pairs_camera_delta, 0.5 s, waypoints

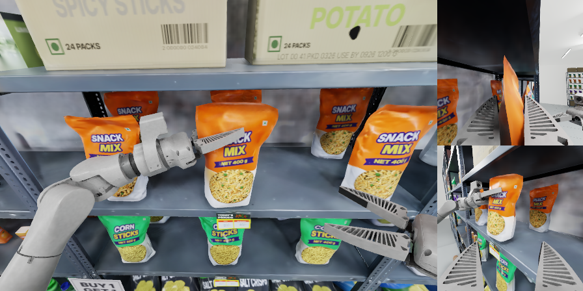R 255 133 378, -74 -19 65, 66 -39 64, 119. L 37 -43 444, 93 -34 15, 30 44 -84, 53. Base. Camera 420, -2 -87 -50

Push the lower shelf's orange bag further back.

R: rotation rx=+0.0 ry=+0.1 rz=-0.2 grip=+1 | L: position x=+3 y=+7 z=+13 rotation rx=+1.1 ry=+0.3 rz=+0.1 grip=-6 | base forward=+0 left=+0 turn_left=+0.0
